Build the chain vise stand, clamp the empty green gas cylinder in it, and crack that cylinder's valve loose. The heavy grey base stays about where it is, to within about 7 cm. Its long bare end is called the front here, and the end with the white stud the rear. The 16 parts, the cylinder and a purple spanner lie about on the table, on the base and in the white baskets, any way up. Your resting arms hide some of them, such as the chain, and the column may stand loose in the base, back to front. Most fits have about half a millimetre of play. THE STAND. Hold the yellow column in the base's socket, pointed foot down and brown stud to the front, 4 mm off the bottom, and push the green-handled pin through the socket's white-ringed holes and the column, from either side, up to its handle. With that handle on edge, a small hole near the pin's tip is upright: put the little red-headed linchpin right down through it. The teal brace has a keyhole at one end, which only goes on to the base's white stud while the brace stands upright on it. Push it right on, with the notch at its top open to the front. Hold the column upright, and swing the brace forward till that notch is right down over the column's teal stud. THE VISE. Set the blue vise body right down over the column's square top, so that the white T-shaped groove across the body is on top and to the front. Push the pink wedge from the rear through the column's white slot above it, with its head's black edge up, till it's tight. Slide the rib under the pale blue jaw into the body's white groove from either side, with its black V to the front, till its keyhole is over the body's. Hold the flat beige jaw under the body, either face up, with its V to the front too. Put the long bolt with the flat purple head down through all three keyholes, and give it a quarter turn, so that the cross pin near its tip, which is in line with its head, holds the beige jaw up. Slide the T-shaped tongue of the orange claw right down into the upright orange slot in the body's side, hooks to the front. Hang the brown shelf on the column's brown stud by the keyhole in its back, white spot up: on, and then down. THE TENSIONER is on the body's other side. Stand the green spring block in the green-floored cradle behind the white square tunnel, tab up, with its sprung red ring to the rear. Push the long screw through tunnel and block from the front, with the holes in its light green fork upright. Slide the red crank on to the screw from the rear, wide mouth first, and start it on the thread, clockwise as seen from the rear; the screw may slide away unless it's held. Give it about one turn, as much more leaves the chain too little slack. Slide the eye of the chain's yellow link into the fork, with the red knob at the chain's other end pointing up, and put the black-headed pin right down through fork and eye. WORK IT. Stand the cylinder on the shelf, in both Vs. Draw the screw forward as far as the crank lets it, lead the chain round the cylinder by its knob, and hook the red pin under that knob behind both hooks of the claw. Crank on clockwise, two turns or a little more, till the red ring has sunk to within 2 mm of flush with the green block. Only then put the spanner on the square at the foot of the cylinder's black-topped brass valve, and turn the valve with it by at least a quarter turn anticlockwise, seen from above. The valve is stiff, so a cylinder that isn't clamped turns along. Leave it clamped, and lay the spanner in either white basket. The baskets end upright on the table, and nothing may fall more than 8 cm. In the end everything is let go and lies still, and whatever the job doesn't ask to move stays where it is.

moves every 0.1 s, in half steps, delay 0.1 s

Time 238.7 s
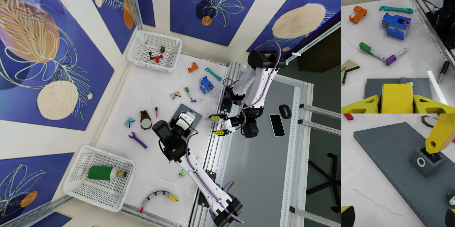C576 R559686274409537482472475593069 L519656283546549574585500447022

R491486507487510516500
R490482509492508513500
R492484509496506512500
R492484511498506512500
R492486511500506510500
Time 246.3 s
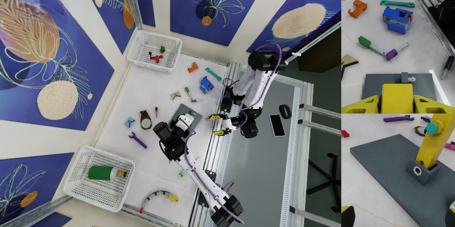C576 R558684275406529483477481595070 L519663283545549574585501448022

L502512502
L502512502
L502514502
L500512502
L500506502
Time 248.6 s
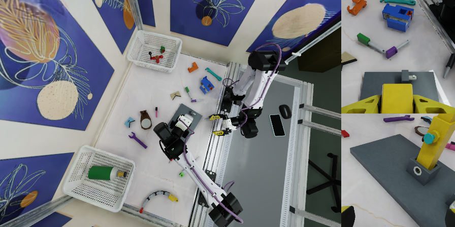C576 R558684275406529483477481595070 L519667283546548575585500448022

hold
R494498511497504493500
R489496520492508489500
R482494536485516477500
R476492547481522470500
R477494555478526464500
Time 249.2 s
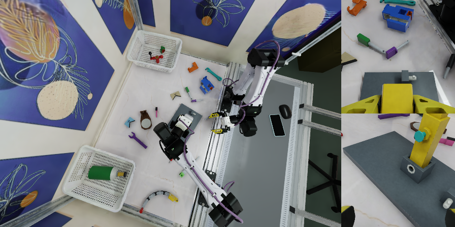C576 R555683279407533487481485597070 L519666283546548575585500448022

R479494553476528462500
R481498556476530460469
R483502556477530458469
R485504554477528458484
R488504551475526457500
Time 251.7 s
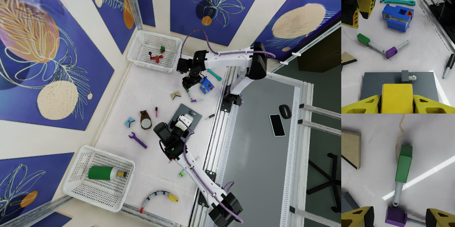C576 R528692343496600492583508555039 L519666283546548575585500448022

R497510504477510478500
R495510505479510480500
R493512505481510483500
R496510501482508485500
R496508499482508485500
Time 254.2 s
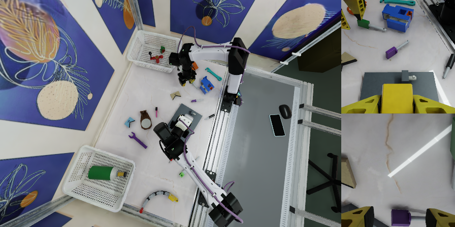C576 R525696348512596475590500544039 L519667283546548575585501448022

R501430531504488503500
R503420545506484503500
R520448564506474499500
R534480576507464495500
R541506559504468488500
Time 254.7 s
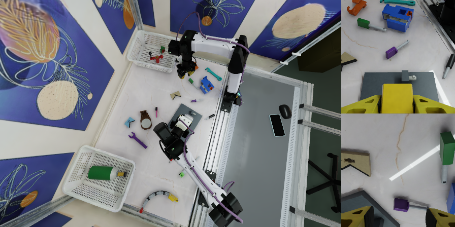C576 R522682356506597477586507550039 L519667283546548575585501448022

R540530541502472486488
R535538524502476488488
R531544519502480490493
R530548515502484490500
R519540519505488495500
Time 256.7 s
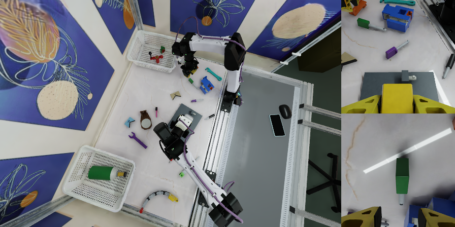C576 R531695364518596478575501566028 L519667283546548575585501448022

R499504504
hold
hold
hold
hold
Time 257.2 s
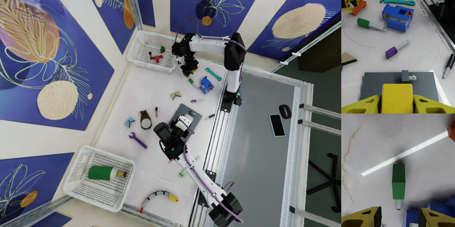C576 R531696365518596480575500566028 L519667283546548575585501448022

R503516494
R508532491
R508542489
R501540492
R494532497503500505500
R492524499503502505500
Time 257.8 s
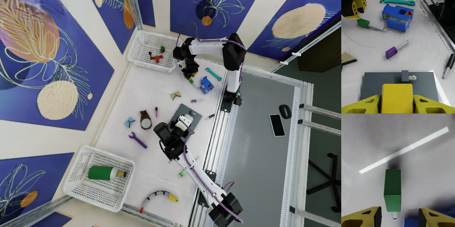C576 R534703363521595478575499566028 L519666283546548575585501448022

R492520499
R494518497
R497518495
R497518495
R497518495
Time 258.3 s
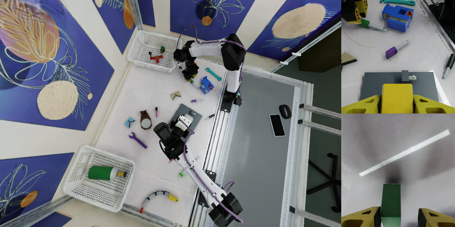C576 R534707363519596479575499566028 L519666283546548575585501448022

R497514495
R497510495
R494506497
R494502497
R494502497
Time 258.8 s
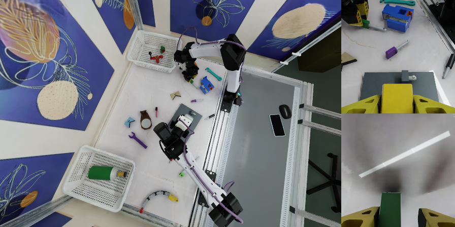C576 R534709363519596479575500566028 L519666283546548575585501448022

R497502495
R497502495
R497500495
R497500495
R497500495
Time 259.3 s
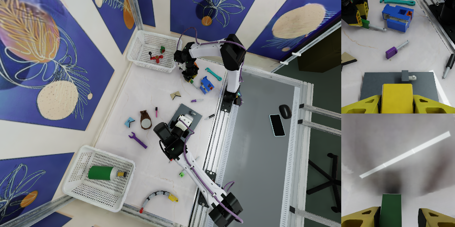C576 R534709363518596480575499566028 L519666283546548575585501448022

hold
hold
hold
R500498502500500502472
R500498502500498502472
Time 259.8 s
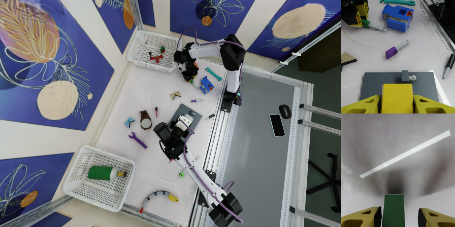C576 R534709363519596480576499565021 L519666283546548575585501448022

R500498502500498500486
R500498502500498500487
R500498502500498500487
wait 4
R500480500
R498460500
R499440496500500502490
R504428488
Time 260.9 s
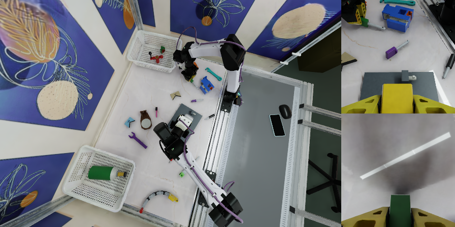C576 R533708363518596480576500566014 L519666283546548575585501448022

R508416477496502501490
R507402471
R497382457496502510490
R491368444494504511490
R476368423490504515490
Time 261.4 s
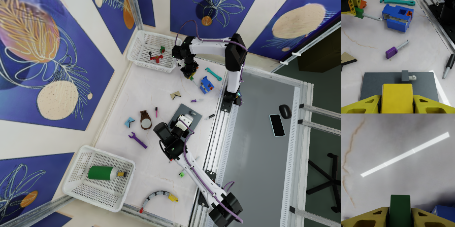C576 R530696362517597481574501567014 L519666283546548575585501448022

R465372407486504514490
R459406402482504511490
R459436404481504507490
R460462412481506503490
R452488421482506499490
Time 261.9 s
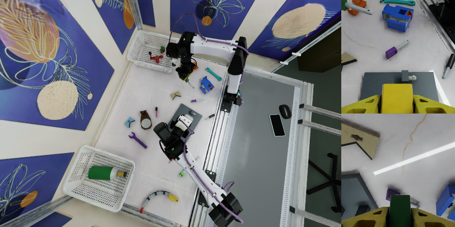C576 R519679348507597477571511570014 L519666283546548575585501448022

R445510426483506495490
R443522428483504495490
R464512448487506496490
R464512448488504498490
R456514446490502500490
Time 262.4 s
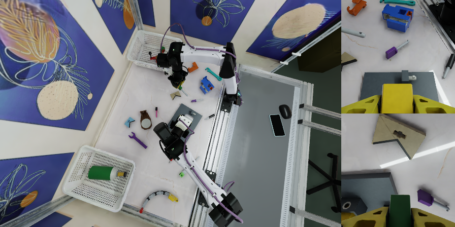C576 R509682336510595472569514571014 L519666283546548575585501448022

R442524436490500500490
R458522447490500500490
R461522443490498500490
R459520441490496500490
R448528431488494502490
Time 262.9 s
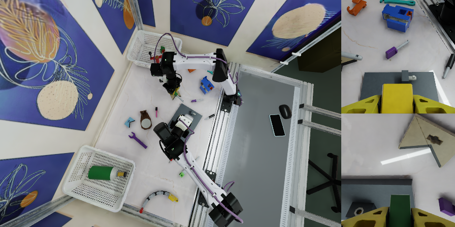C576 R502688327513595470566515574014 L519666283546548575585501448022

R455536414484488497490
R466536409483486495490
R470530412482486497490
R483524418480488497490
R494520426481488495490
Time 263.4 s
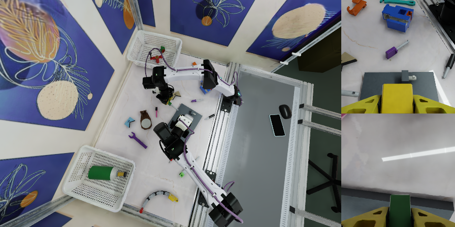C576 R492697313516593467557519580014 L519666283546548575585501448022

R500516435481490495490
R499512443483490495490
R503506456485492495490
R506504464486496498490
R515504470488498496490
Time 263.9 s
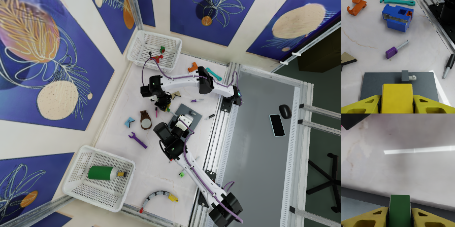C576 R491701303519591463552523583014 L519666283546548575585501448022

R517506472488498496490
R513502472490498500490
R507496469489498504490
R505492470489498506490
R501484472489500508490
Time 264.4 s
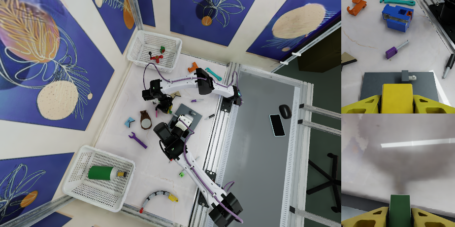C576 R495707301525589462551521583014 L519666283546548575585501448022

R496474475490500511490
R493468481490502511490
R493468483492502511490
R493468483492502511490
R493468483492502511490
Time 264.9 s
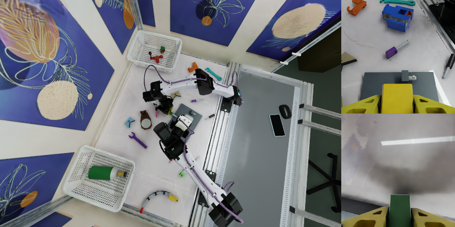C576 R495708300526588461551521583014 L519666283546548575585501448022

R492468485492502511490
R492468485492502509490
R494472489495502507490
R497482495
R500494498
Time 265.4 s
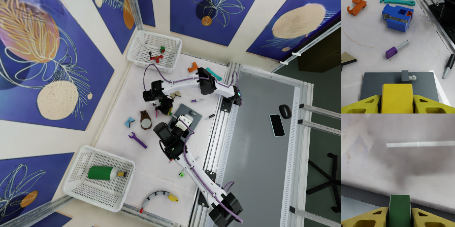C576 R494705298522589459550526583014 L519666283546548575585501448022

hold
R504504503
R502504502
R502504502
hold
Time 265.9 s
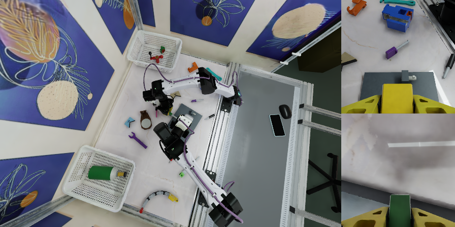C576 R494704297521588458551527582014 L519666283546548575585501448022

hold
R502502500
R504502499
R507500497
R505498495
R503494494
R503490492
R503490492
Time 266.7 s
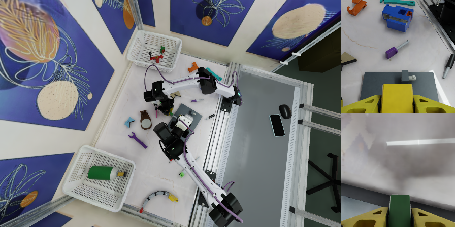C576 R496705297523588458551525582014 L519666283546548575585501448022

R503490492
R503492492
R503494492
R503494492
R506494491
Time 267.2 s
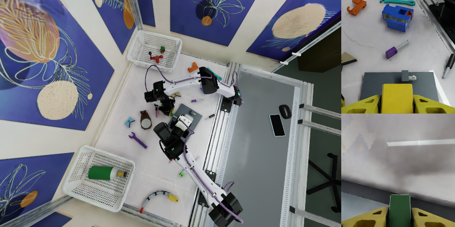C576 R497705297522588458551526582014 L519666283546548575585501448022

R506494491
R505492493
R507494493
R507494493
R507494493
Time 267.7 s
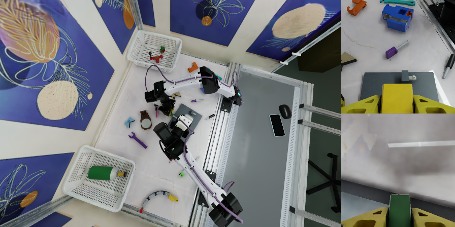C576 R497705296521589458551527582014 L519666283546548575585501448022

R507494493
R509496495
R509496497
R509496497
R509498497
R509498497
R507498497
R507498497
R507498497
R507498497
R507498497
R507498497
R507498497
R507498497
R500498502
R495498505
R490498509
R480504513
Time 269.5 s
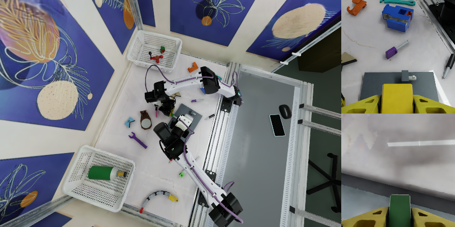C576 R497703296521589459550526583014 L519666283546548575585501448022

R486506510
R495510507497502495490
R499518508497502493490
R498520510497502493490
R498520510497502493490
R498520510497502493490
R499520508497502493490
R498520510497502493490
R499520508497502493490
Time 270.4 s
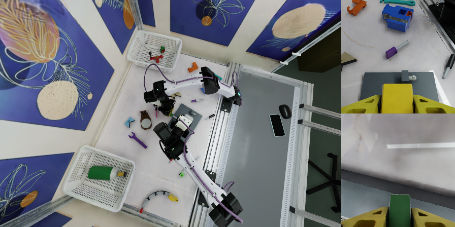C576 R496701296520589460549526583014 L519666283546548575585501448022

R499520508
R499520508
R497518506
R497514506
R497512506504496503490
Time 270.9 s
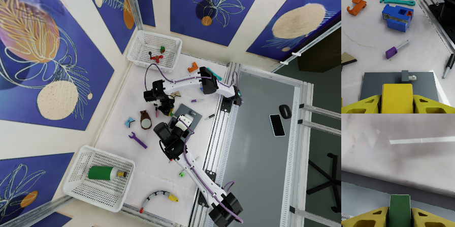C576 R496702296522587457552527581014 L519666283546548575585501448022

R497510504504496503490
R495508503503496505490
R495508503504498503490
R497506504
R495506503
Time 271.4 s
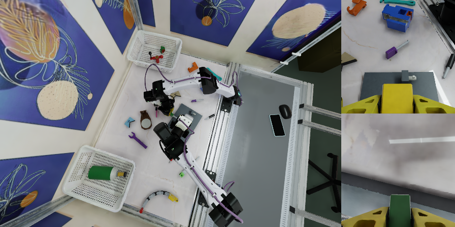C576 R496703296523587457552527581014 L519666283546548575585501448022

R495504503
R496502501
R493500503
R493498505
R493498505
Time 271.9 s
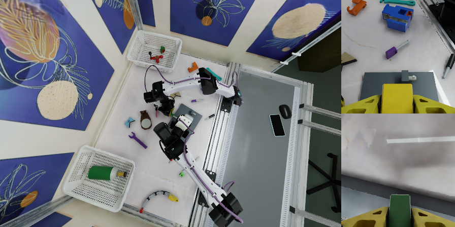C576 R497704296524588458551526582014 L519666283546548575585501448022

R493498505
R493498503
R493498503
R489498506
R485500508
R480500509
R488500502
R498498500
R506498499
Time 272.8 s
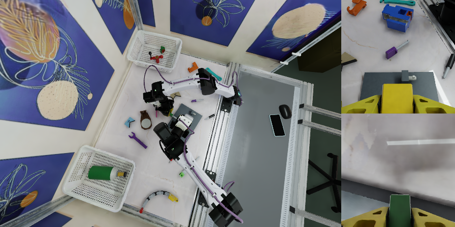C576 R495704296523588459550526583014 L519666283546548575585501448022

R506496499
R498490498
R496486499
R496486499
R496486499
R496486499
R496486499
R496486499
R498486500
R498486500
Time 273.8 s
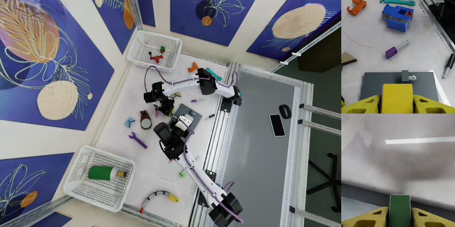C576 R497706296524588459551525583014 L519666283546548575585501448022

R496486497
R496488497
R498490498
R498492500
R498494500
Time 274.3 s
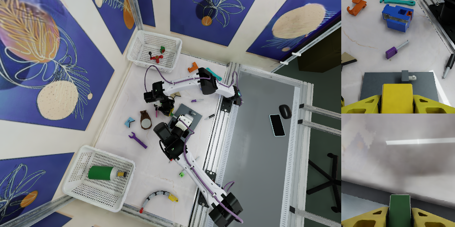C576 R496705296523588459551525582014 L519666283546548575585501448022

hold
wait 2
R494500501
R487498504
R485498506
R498504500
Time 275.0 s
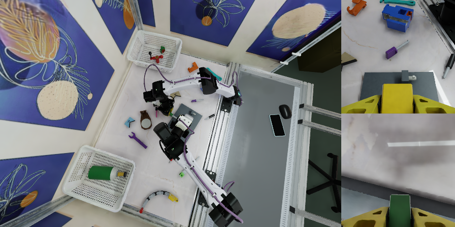C576 R494702296520589458550528582014 L519666283546548575585501448022

R517520497502500490490
R525526496502500488490
R523526498502500488490
R510516500
R502508500
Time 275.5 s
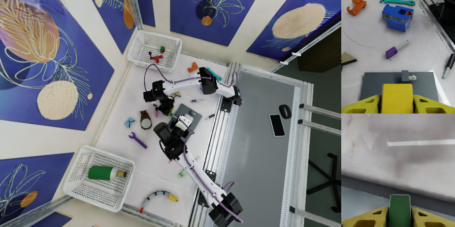C576 R496703296522588458550526582014 L519666283546548575585501448022

R502508500
R502508500
R502508500
R502508500
R502508500
R502508500
R502508500
R502506500
R500506500
R498504500
R498504500
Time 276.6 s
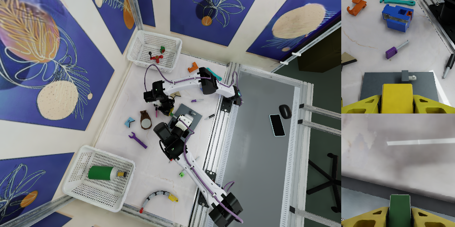C576 R496704296522588459551526582014 L519666283546548575585501448022

R498504500
R498504500
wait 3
R502504498
R505504497
R507504495
R509502495
R507496493
R508492491
R508488491
